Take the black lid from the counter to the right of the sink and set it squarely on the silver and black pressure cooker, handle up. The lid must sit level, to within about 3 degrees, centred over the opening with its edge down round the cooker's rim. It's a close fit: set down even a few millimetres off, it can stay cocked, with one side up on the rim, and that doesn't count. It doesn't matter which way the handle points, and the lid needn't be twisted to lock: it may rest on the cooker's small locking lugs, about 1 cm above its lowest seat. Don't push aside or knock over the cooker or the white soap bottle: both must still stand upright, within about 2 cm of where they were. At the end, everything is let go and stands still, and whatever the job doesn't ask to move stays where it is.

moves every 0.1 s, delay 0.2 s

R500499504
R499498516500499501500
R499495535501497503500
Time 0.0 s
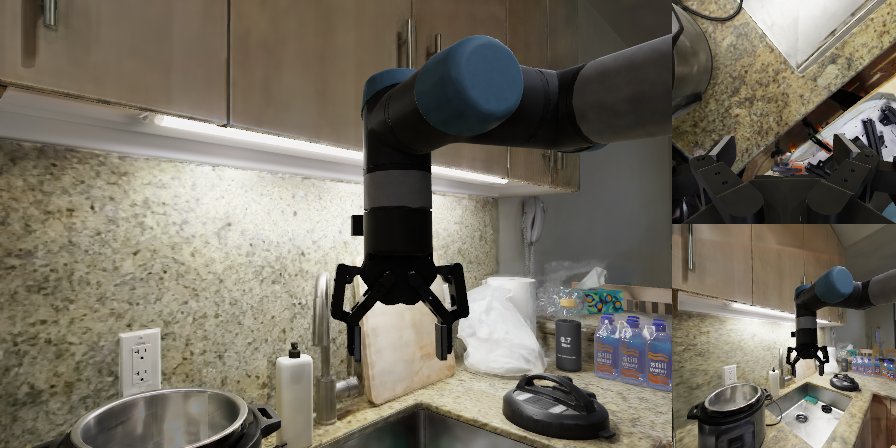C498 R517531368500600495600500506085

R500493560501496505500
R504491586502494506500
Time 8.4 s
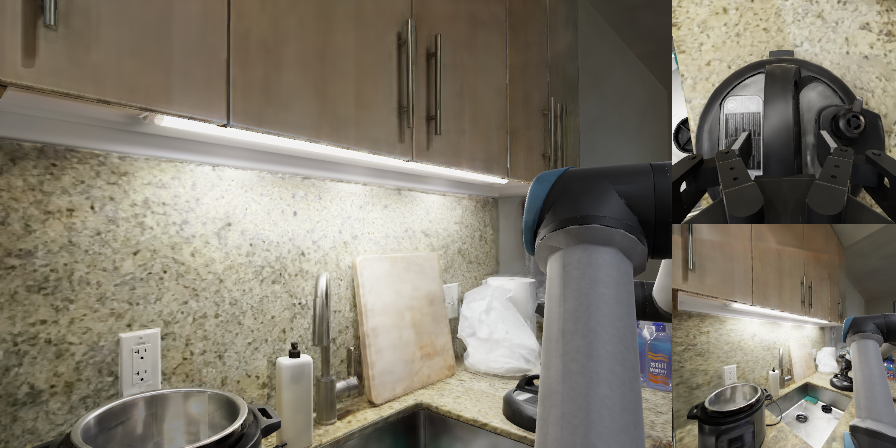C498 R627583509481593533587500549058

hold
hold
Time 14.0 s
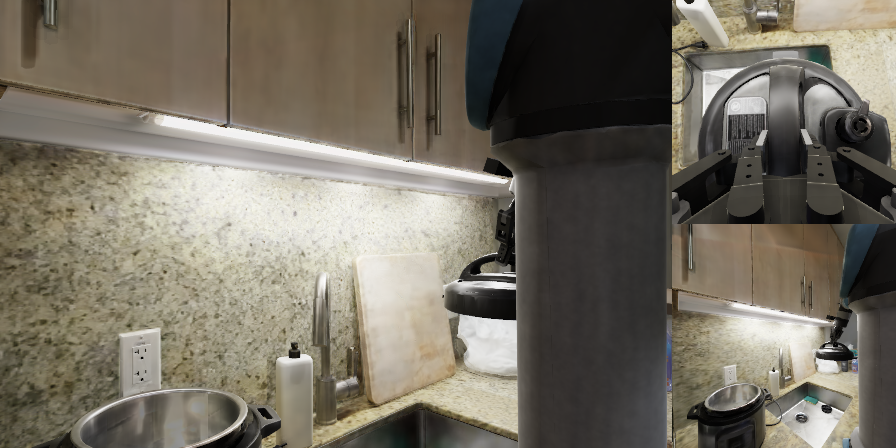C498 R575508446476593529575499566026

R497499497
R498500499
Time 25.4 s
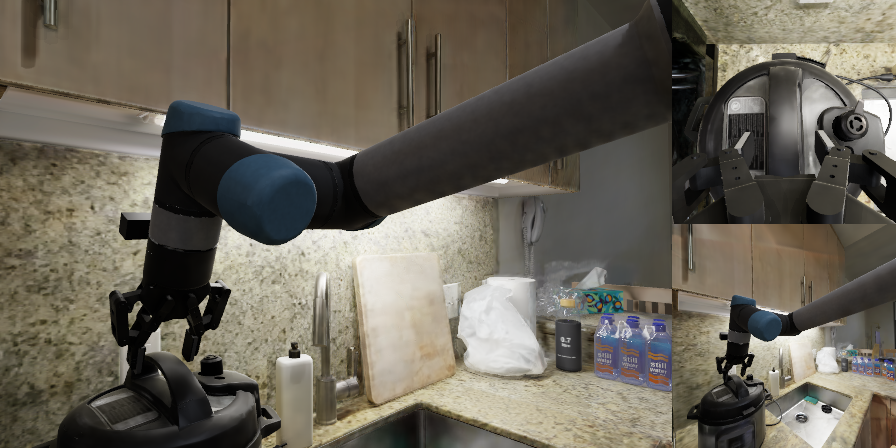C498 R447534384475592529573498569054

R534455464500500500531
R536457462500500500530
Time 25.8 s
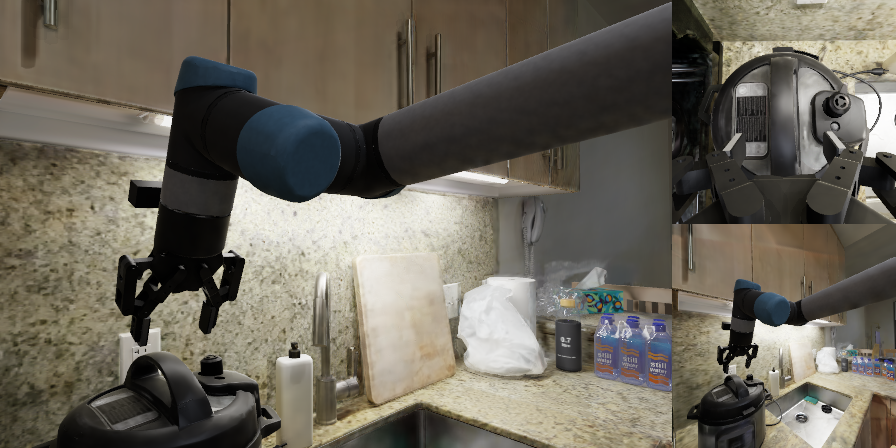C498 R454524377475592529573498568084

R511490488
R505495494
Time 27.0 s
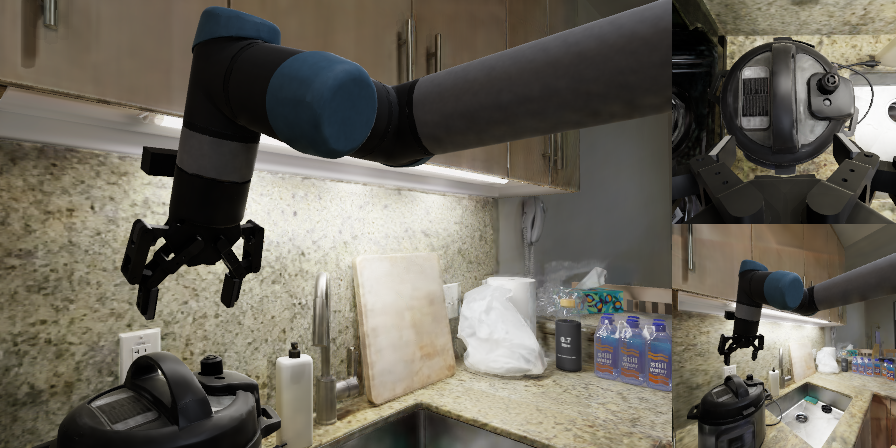C498 R458519372475592529573498568085

hold
hold
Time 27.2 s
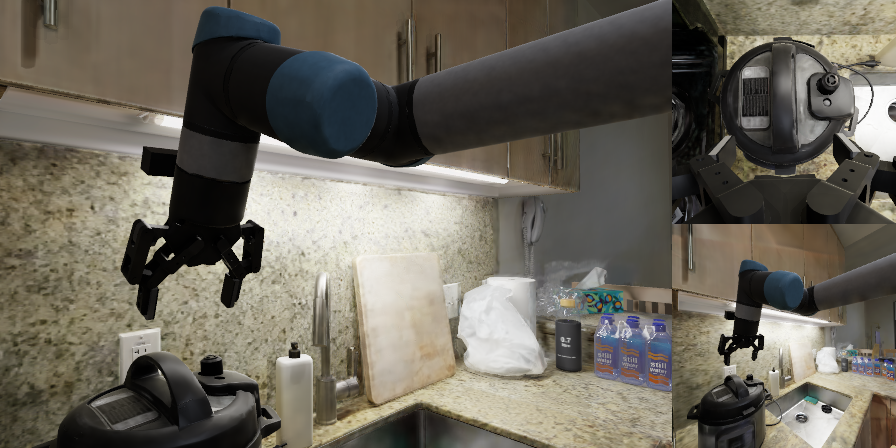C498 R458519372475592529573498568085

hold
hold
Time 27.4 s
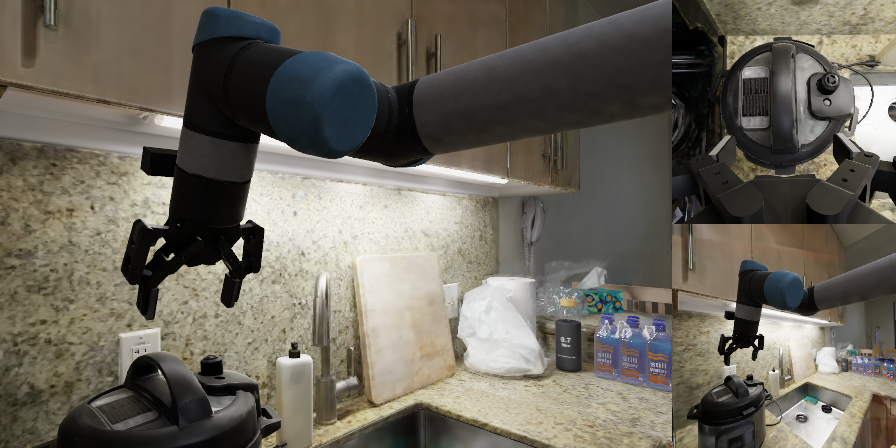C498 R458519372475592529573498568085

hold
hold
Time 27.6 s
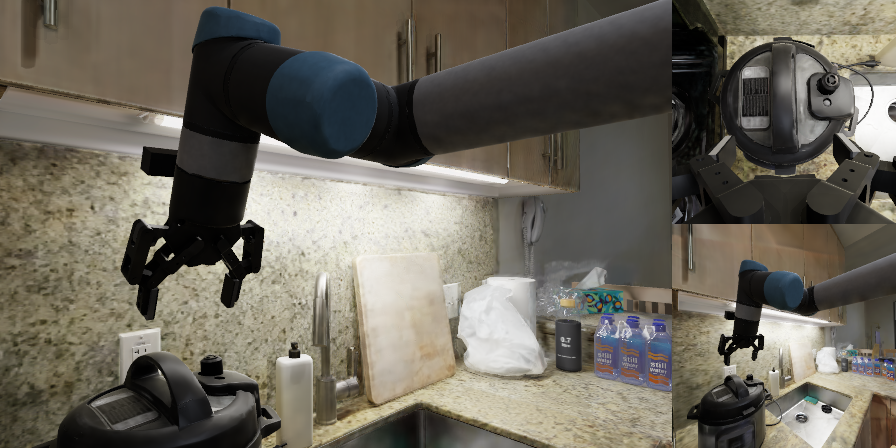C498 R458519372475592529573498568085

done
